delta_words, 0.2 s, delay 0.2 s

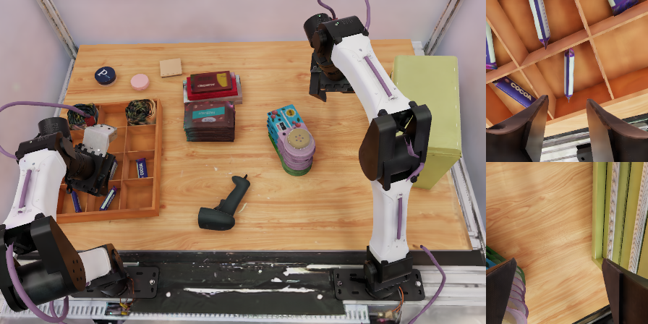R 224 766 605, 39 86 32, 91 -32 -27, 87. L -381 845 402, 11 94 32, 94 1 -35, 39. Camera 936, -3 88 48, 100 3 0

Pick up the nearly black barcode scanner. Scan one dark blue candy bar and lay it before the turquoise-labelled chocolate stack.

R left 64 up 26 near 62 tipnear 1 cw 3 tipleft 7 open 1 L right 0 tipaway 0 close 1
